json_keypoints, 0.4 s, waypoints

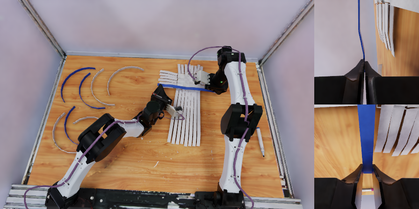R 490 -341 57, 2 9 -100, 100 -9 1, 14. L 501 -57 66, 90 -42 -14, -11 10 -99, 1. Camera 49 -48 855, 41 1 -91, 2 -100 0
{"right": {"points": [488.4, -352.1, 176.3, 473.4, -339.3, 56.8, 507.2, -342.4, 57.0]}, "left": {"points": [393.7, -6.4, 82.8, 500.0, -56.0, 55.6, 502.3, -58.1, 76.3]}}

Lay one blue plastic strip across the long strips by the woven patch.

{"right": {"points": [490.8, -357.8, 146.9, 476.7, -339.2, 28.8, 496.6, -341.1, 27.8]}, "left": {"points": [400.1, -1.3, 66.3, 506.4, -51.4, 40.1, 508.9, -52.6, 59.9]}}
